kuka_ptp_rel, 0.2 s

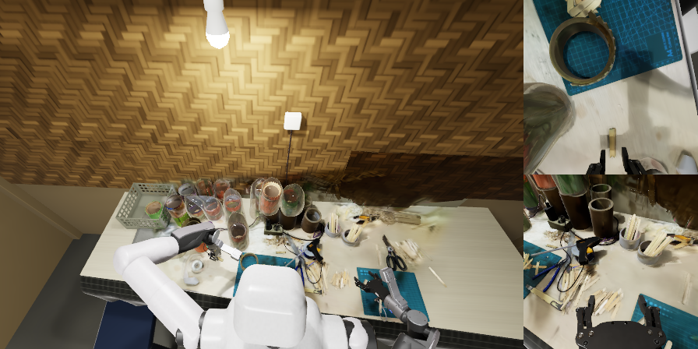R joints -43 15 60 -118 10 26 72, 253 -419 173, 74 33 -59, 38 -92 -4, 70. L joints 79 124 -42 -102 -14 17 -48, 357 280 54, 0 -1 -100, -93 36 -1, 26. Camera -62 32 1240, 64 3 -77, 5 -100 0

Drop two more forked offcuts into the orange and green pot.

L: PTP_REL {A1 0.53, A2 0.43, A3 -0.01, A4 0.33, A5 -0.07, A6 0.15, A7 0.41}
L: GRIP(25.7)
